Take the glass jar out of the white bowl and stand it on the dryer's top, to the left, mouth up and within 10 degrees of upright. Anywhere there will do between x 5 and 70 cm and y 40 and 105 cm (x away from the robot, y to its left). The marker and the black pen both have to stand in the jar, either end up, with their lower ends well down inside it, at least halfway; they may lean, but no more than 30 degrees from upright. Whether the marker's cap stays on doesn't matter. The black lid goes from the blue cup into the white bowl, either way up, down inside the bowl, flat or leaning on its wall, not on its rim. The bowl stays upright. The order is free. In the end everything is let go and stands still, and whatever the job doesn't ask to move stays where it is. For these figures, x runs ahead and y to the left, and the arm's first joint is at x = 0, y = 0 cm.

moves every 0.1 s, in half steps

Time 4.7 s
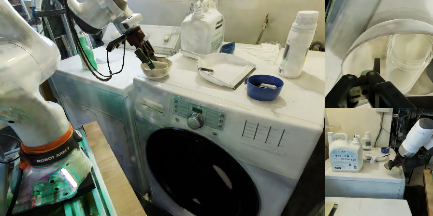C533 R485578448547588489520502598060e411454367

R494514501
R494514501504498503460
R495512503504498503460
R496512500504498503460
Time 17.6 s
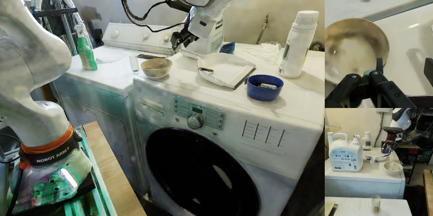C533 R513558442464570562587501550054e442455354

R591476375498528496500
R592478376499528498493
R593480378499526498500
R594484380500526500494
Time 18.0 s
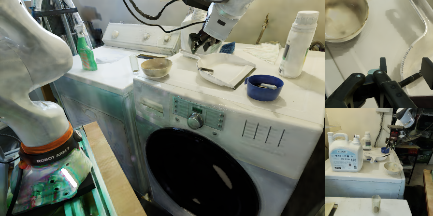C533 R529556421477573565594500533047e439454352

R595486382498526501500
R601488380498524501494
R605490380496524502500
R611496382497524504494
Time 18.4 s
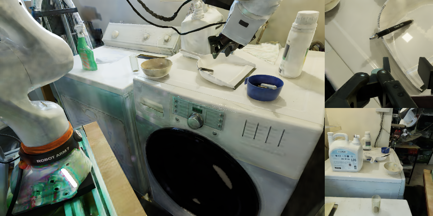C533 R543554400489575566598498518040e441454348

R616502383497524504500
R623508384498522505500
R627514382498522505500
R624518390501520506500
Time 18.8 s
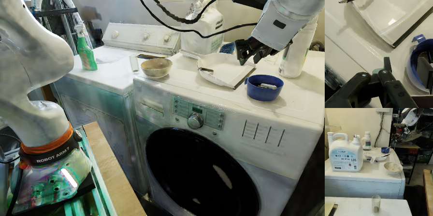C533 R558554380499577564600498504037e447457341

R622520394501518506500
R606522414503512505495
R592522431503510505495
R564518462503504505500
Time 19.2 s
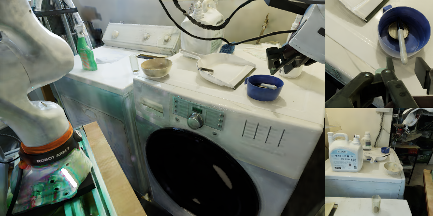C533 R571556365504577564600498496032e455461334

R542514486503500505500
R526512502501498506500
R516510507501498506500
R512508509501496506500
